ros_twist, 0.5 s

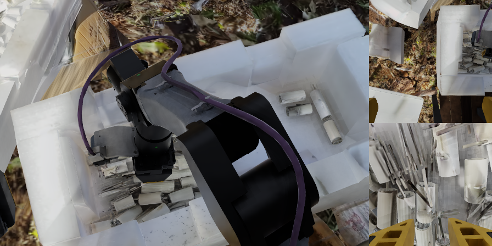R 379 -38 43, -6 14 -99, 97 -20 -9, 28. L 279 193 377, 47 -1 -88, 0 -100 2, 93. Camera 67 8 887, 40 -14 -91, -33 -94 0

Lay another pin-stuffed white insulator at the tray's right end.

right_twist: {linear: {x: 0.000, y: 0.002, z: -0.004}, angular: {x: 0.00, y: 0.00, z: -0.01}}
right_gripper: {position: 0.027}
left_twist: {linear: {x: 0.000, y: 0.000, z: 0.000}, angular: {x: 0.00, y: 0.00, z: 0.00}}
left_gripper: {position: 0.093}
